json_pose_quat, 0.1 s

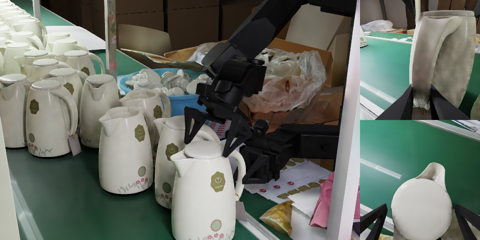R 520 164 218, 59 25 -77, 39 -92 0, 99. L 431 166 122, 90 43 -8, 44 -90 0, 21. Camera 1036 1059 664, -42 -83 -35, -89 45 0
{"right": {"position": [0.520, 0.164, 0.218], "rotation": [0.067, -0.921, -0.189, -0.334], "gripper": 0.099}, "left": {"position": [0.431, 0.166, 0.122], "rotation": [0.152, -0.716, -0.163, -0.661], "gripper": 0.021}}

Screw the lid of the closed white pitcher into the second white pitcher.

{"right": {"position": [0.522, 0.161, 0.236], "rotation": [0.070, -0.918, -0.199, -0.336], "gripper": 0.100}, "left": {"position": [0.433, 0.168, 0.123], "rotation": [0.151, -0.717, -0.164, -0.660], "gripper": 0.000}}
